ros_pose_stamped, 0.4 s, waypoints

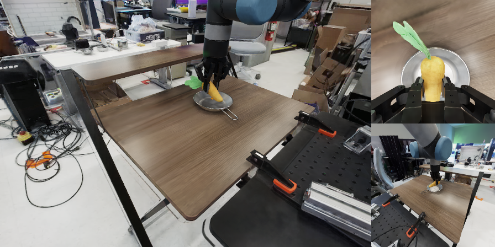R 627 -7 63, 0 0 -100, -28 -96 0, 24. Camera 223 466 339, 61 -55 -58, -65 -76 4
pose: {position: {x: 0.6271, y: -0.0067, z: 0.0633}, orientation: {x: -0.990, y: 0.139, z: 0.001, w: 0.001}}
gripper: {position: 0.0237}

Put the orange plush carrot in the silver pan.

pose: {position: {x: 0.6243, y: -0.0110, z: 0.0491}, orientation: {x: -0.990, y: 0.139, z: 0.001, w: 0.001}}
gripper: {position: 0.0496}
